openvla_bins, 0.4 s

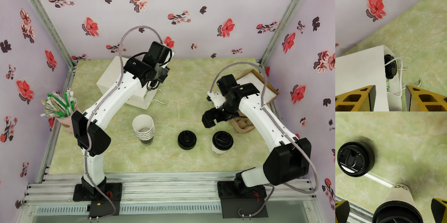R 205 39 900, -20 40 89, 89 -31 34, 85. L -36 -182 890, 12 -27 96, 84 53 4, 32. Camera 965, 0 -51 -86

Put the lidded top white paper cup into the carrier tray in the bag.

137 142 118 119 142 119 232 128 128 127 128 128 128 88
